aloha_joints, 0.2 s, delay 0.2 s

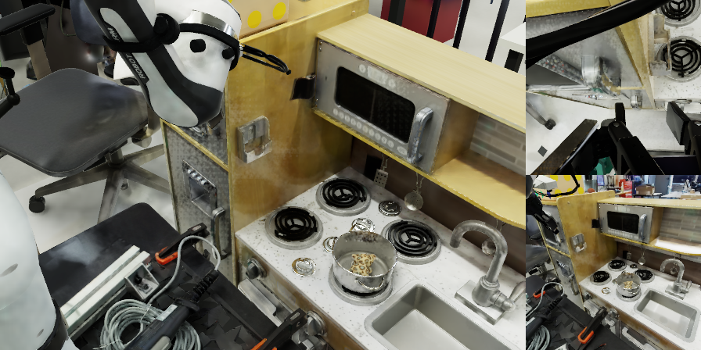R joints -1 1 17 -145 -107 186 -56, 439 239 410, 49 25 -84, 6 -97 -25, 41. Camera -3 -491 958, 48 61 -63, 79 -62 0
[-0.021, 0.020, 0.292, -2.528, -1.871, 3.248, -0.971, 0.49]

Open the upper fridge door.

[0.113, 0.030, 0.350, -2.457, -2.230, 3.046, -0.814, 0.50]
